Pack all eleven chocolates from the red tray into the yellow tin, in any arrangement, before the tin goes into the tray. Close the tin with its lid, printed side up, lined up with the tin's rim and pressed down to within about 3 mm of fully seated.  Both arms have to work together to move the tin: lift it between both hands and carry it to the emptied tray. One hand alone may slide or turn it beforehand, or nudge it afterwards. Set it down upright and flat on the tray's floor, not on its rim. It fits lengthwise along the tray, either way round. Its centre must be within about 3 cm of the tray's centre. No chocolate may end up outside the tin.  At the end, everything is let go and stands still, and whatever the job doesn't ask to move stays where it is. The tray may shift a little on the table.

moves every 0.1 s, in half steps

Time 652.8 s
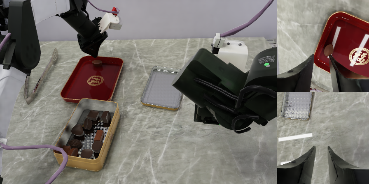C542 R541598342513558581599499485027 L463616430541585533525525406037

L501498477491512494500
L499496481494510495500
L500496483494510495500
L498500484494508495500
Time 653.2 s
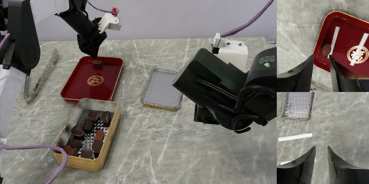C542 R541598342513558581599499485027 L463615429543585530522523405037

L499500488496504495500
L500498493
L503498498
L503498498
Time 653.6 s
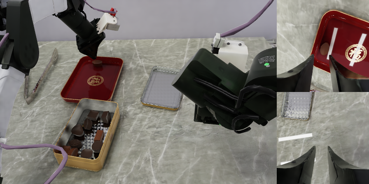C542 R541598342513558581599499485027 L463616428545585528521521404037

hold
L500496500
L501492502
L501488504
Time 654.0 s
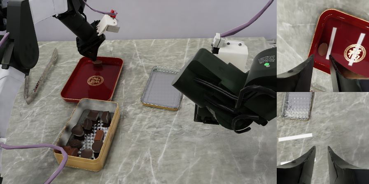C542 R541598342513558581599499485027 L462617427545585527521519404037

L502486506
L501486504
L501486504
L500486503
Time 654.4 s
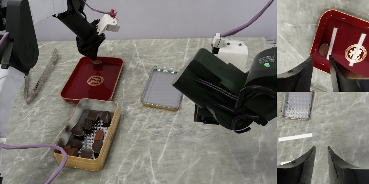C542 R541598342513558581599499485027 L463616427545585528521521404037

L500492503
L500498500
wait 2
L497504500
L497504500
L500520500496500501500
L503536500492500503500
L500550500490500503500
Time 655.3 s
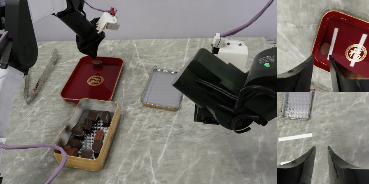C542 R541598342513558581599499485027 L463615428546584529521522405037

L500564500488500504500
L497578500485500503500
L498584494484500504500
L495572494485498503500
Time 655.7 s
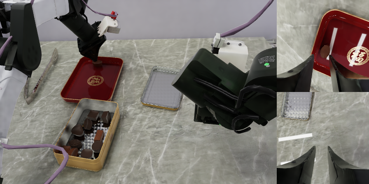C542 R541598342513558581599499485027 L463620429545585527521520404037

L497554492490500503500
L496542495491500501500
L496540495491500501500
L498540497492500503494
L499540496492500503494
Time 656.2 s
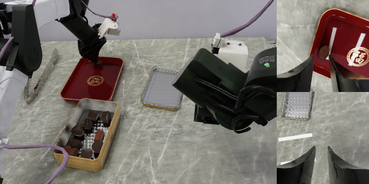C542 R541598342513558581599499485027 L463621428545585526521519404034

L499540496491500501489
L496536495492500503489
L496528495494500502489
L499514496496500501489
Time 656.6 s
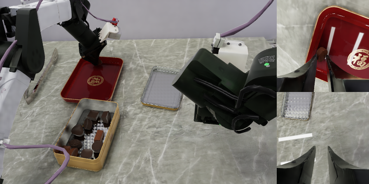C542 R541598342513558581599499485027 L463625428545586524521517404022

L498506497498500501489
L498506497498500501489
L499510496498500501491
L499510496496500501494
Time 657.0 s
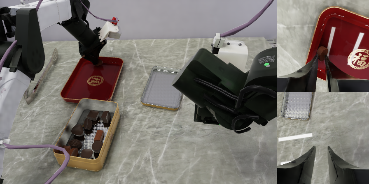C542 R541598342513558581599499485027 L463624428545586525521517404017

L498510494496498501494
L496510495497498500504
L499510496
L499510496
L501510494
L499510496
L499510496
L499510496
L499510496
L497474500504498499500
L496438505510498497500
